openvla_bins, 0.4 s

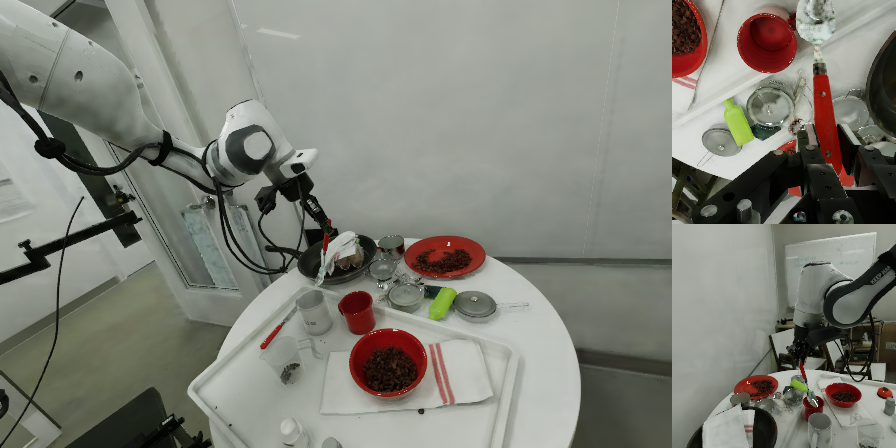R -23 11 706, 53 74 41, -33 -26 91, 17. Camera 566, -24 -89 -39

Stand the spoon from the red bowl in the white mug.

125 133 131 131 132 127 1
